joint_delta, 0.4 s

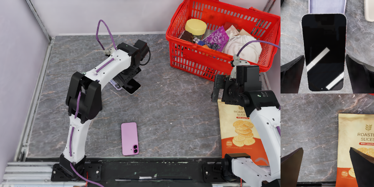R joints 3 58 55 -47 1 9, 259 -284 183, 64 3 -77, -7 -99 -9, 83. L joints -32 126 109 -68 -30 -76, 405 119 86, 33 38 -87, 72 -69 -3, 72. Camera -163 13 957, 49 3 -87, 1 -100 -3

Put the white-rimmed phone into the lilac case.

L574518519583510649487
